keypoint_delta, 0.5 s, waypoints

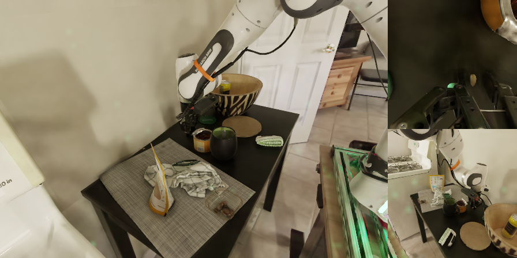R -37 529 801, 0 100 0, -57 0 -82, 31. Camera 542, -2 54 84, 100 4 0

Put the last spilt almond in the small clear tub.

R500501500483500474519500525
